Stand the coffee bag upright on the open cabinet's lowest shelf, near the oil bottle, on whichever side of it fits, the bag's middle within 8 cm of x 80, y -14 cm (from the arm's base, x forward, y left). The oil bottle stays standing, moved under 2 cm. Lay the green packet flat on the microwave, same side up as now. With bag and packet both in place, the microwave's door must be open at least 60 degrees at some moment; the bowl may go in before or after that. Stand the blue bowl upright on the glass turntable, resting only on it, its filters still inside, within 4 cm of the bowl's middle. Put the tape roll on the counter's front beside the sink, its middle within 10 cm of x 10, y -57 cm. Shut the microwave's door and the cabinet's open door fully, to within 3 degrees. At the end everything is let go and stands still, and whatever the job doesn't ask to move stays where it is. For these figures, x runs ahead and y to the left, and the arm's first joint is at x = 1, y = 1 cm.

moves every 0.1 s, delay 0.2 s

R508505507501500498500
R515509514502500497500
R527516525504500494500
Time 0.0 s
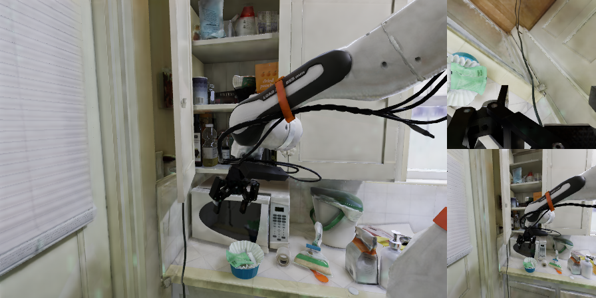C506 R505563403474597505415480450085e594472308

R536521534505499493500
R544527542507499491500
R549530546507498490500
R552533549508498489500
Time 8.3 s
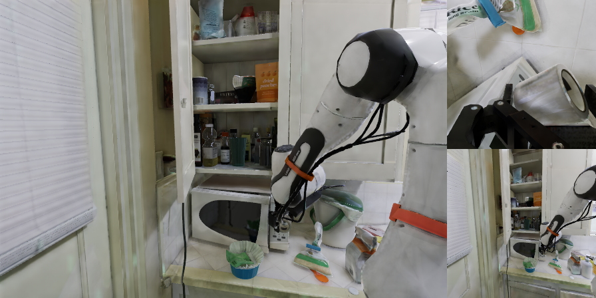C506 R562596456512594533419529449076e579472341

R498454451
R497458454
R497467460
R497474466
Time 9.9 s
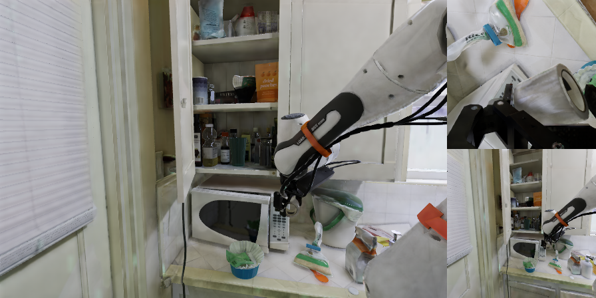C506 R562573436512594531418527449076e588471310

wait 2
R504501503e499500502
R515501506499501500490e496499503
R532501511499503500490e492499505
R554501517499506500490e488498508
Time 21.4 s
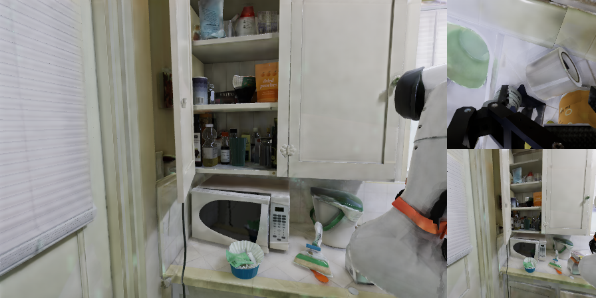C506 R692619411524594523403525499084e612480349

R487425497499502499494
R485426499499502499485
R483429501499502499490
R483439502500502499482
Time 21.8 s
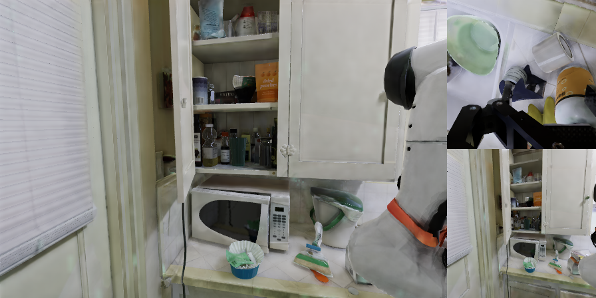C506 R690596411524595522403525497077e597473338

R485447503500502499491
R490460504500502499488
R493468504
R498481505
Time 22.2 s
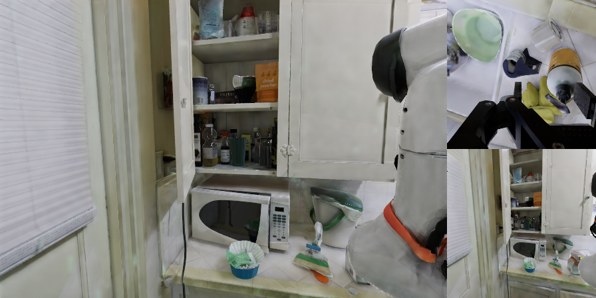C506 R684578411524594522403525497058e586470329

R501491505
R504497506
R505500506
R505500506
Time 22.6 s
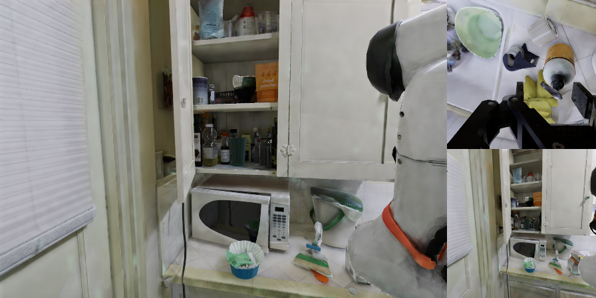C506 R683574410524594523403526498054e582469326

R505500506
R505500506
R506500505
R506501504
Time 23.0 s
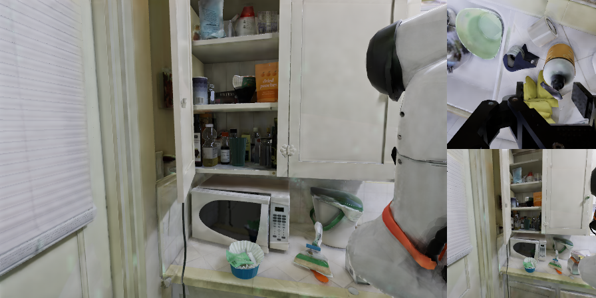C506 R682573411525594522403526498054e582469326

R506501502
R504501501
hold
hold
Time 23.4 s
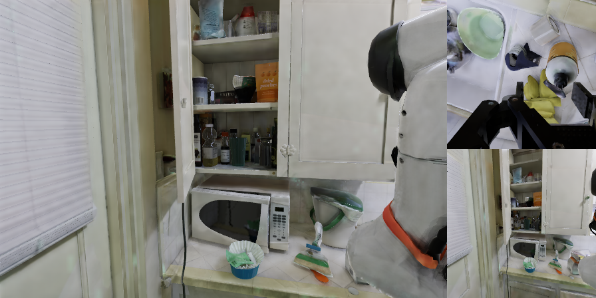C506 R684574412525594521403526499054e583469326

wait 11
Re499500499
R499499499500501499500e499500499
R500499499e499500498
R501498499499503498500e499500497
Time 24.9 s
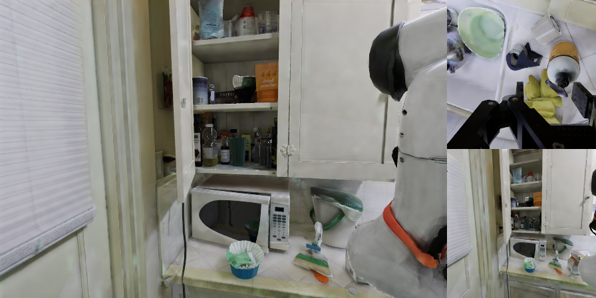C506 R684573412526594521404526499054e584469327

R501497500499504497500e499500495
R501495500500505496500e499500494
R502493502501506495500e499500493
R502492502501506494500e498500491
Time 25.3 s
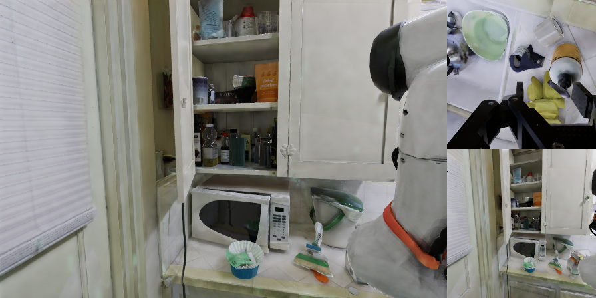C506 R685573412528594520404528501054e584469326

R501492502502507493500e498500490
R499492504503507492500e498500489
R498492505504507492500e499500487
R496491507505507492500e500500486
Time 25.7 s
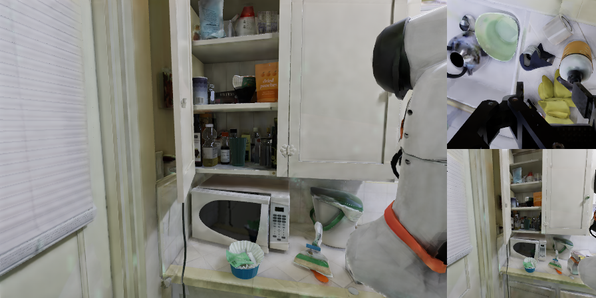C506 R686570413536592518407535506054e584469324

R495490508506507492500e501500485
R493490510507506492500e501500485
R491490512509506493500e502501484
R489491514510505493500e504501483
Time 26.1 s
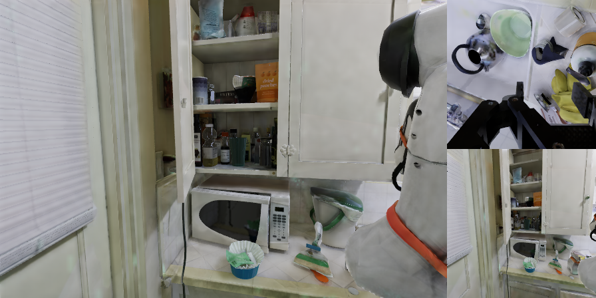C506 R686566415545587519411543514054e584469321

R486492515511504494500e505501483
R483494516512504495500e506502483
R480495517513503496500e507502482
R477497518514502497500e509502482
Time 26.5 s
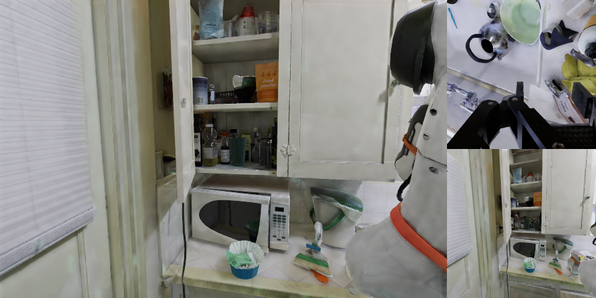C506 R684563421555580525416550523054e586470317

R474498518515501499500e510503482
R471501518516500500500e511503482
R468503517516499502500e513504483
R466505516515498503500e514504483
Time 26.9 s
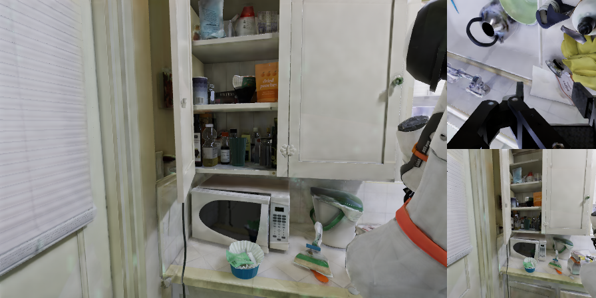C506 R678562426558574534418549530054e588470313

R463507515515497505500e515504484
R462508514514497506500e516505485
R460510512513496508500e517505486
R460512510512496509500e518505487
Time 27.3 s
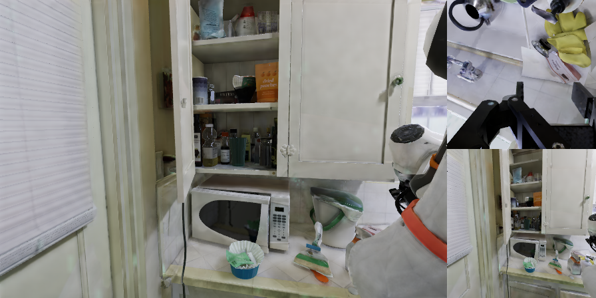C506 R668564431555569546417542535054e592471309

R459513508512495510500e518506488
R460515506511495510500e519506489
R460516503510495511500e519506490
R461516502508496511500e518506491
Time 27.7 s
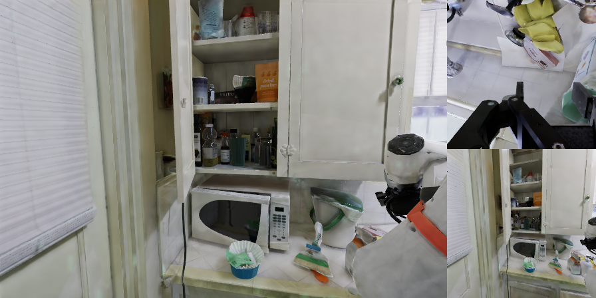C506 R654569435546567558411529535054e598473306

R463515500507496511500e517506492
R465515499506496511500e517506493
R467514498505495511500e517506494
R470513497505496510500e516506495
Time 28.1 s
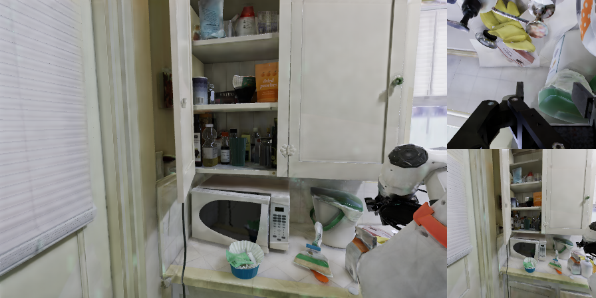C506 R644575435537567564408518533054e602474305

R474512496504496510500e515506495
R477510496503497509500e513505496
R481508497502497508500e512505496
R484506497502498506500e510504497
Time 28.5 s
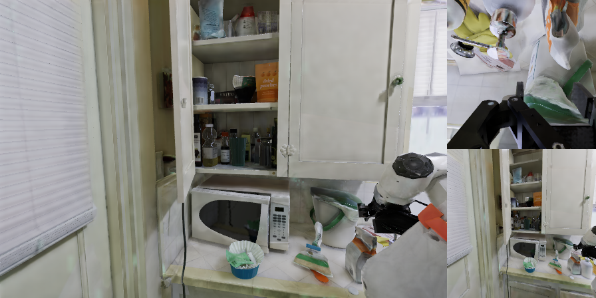C506 R635580434527568568405508530054e606475304

R488504498502498504500e508503497
R492501499502498503500e506503497
R496499501e504502498
R499497501
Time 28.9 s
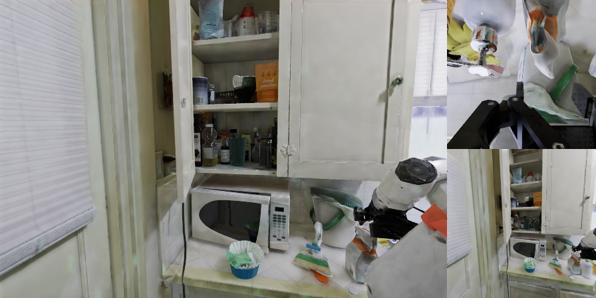C506 R630583432522569569404502528054e608476304

R500496502
R501496502
R501496502
R502496502
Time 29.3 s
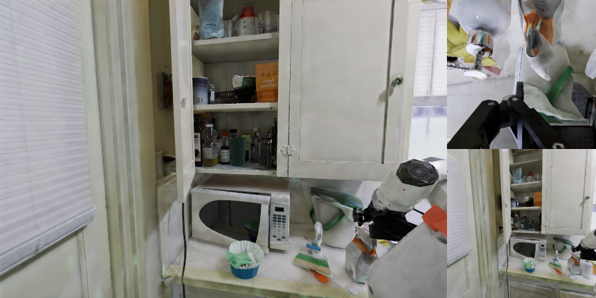C506 R629584432520569569404501527054e609476304

R502496502
R502497502
R502498502
R502499502
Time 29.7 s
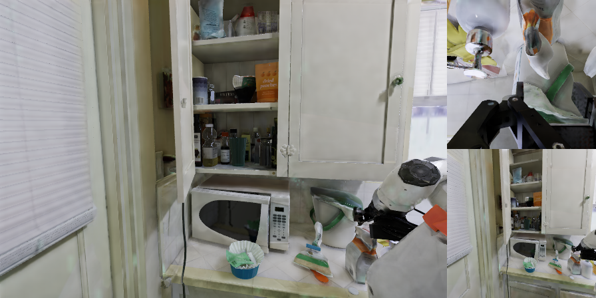C506 R629583432520569570404500527054e609476303

hold
hold
hold
hold
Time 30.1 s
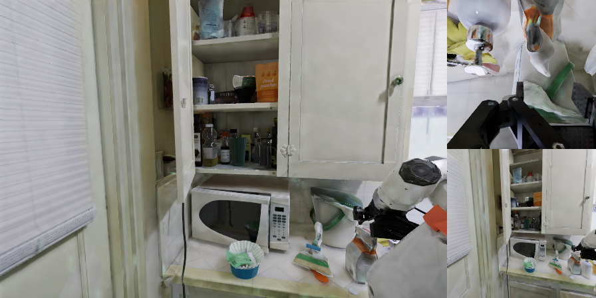C506 R629582433520568570404500527054e610477303

hold
R501510502
R501518505
R501523507499501500500
R502524510
R501520510
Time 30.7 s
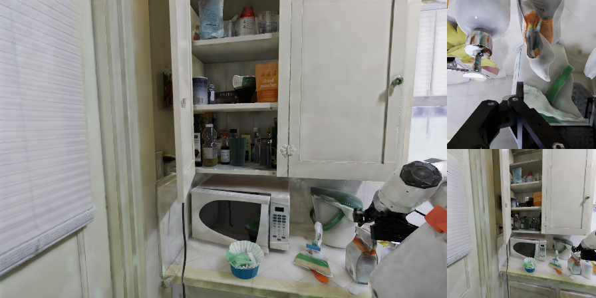C506 R629586433519569570403499526054e613477305

R502517509
R502514508
R502512508
R502512508
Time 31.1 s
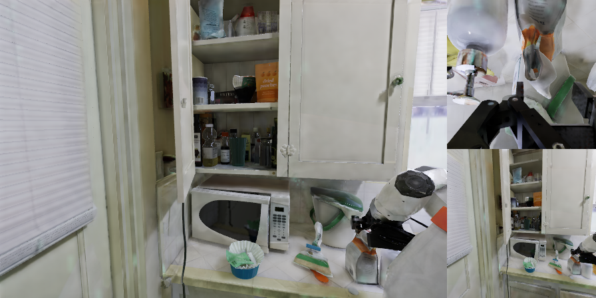C506 R629593435519570569404500526054e618479310

R501512508
R501512508
R500512508
R499509506
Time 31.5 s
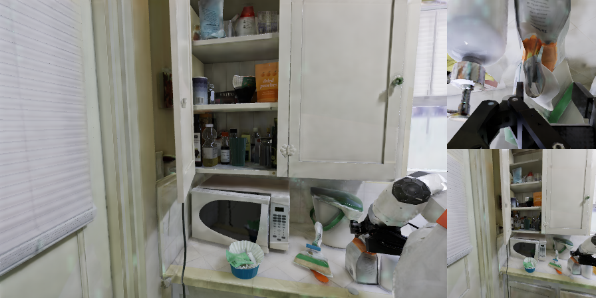C506 R630597436519570569404501527054e622480312

R499506503e516511494
R499502502501501500460e513509492
R500500501501501500460
R499499501501501500460
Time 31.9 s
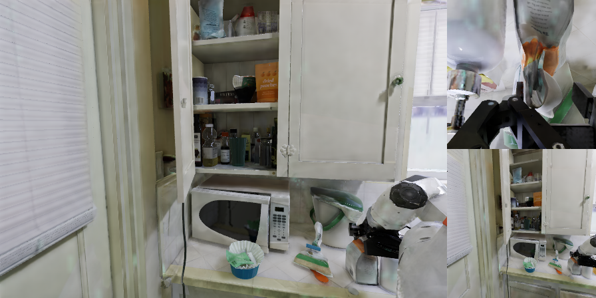C506 R630599438519570569404500527053e625482314

R499499501501501499460
R498500500500501500462
R498500500500500500462
R498500499500500500462
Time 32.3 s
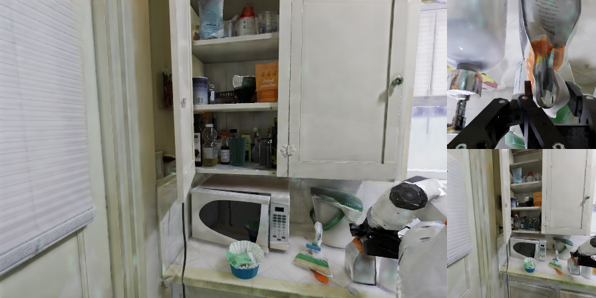C506 R630599438520569569404500527038e626483313

hold
hold
hold
hold
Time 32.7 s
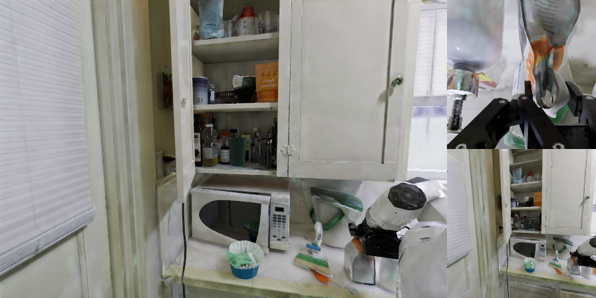C506 R629599438520569570404500527038e628484312

R501492499
R500483499
R498475500500501500490
R496470500499502499490
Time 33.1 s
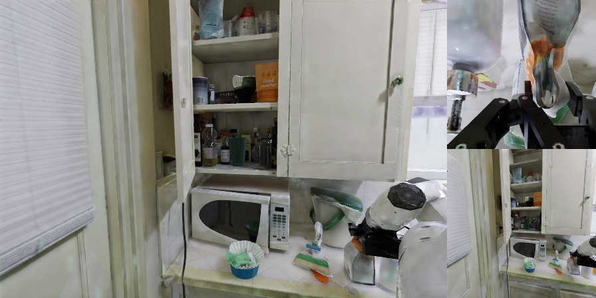C506 R629598439520569570404500528038e627484311

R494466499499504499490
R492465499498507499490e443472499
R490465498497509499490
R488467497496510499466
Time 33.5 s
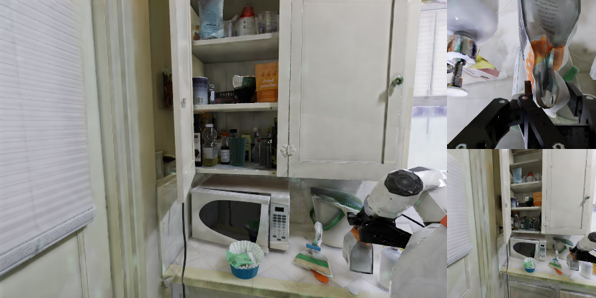C506 R628588440522567570405499532036e620481308

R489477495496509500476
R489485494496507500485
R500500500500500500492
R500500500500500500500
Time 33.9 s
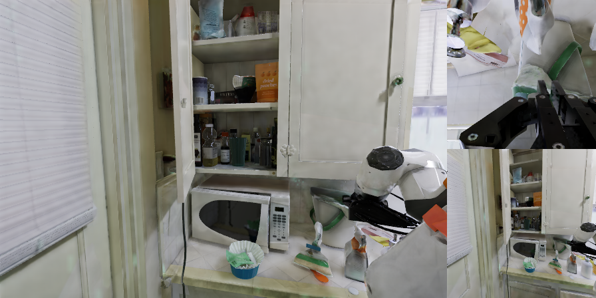C506 R626574441530567568409499541004e606475304

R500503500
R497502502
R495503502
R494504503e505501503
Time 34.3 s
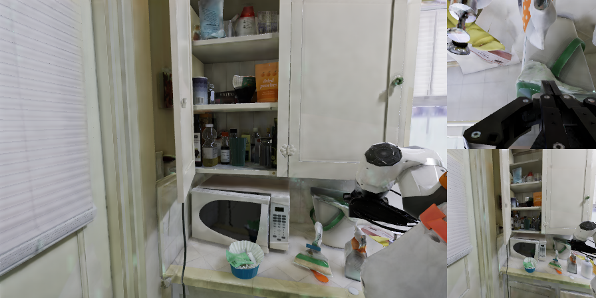C506 R627573440532567567410500543000e603475303

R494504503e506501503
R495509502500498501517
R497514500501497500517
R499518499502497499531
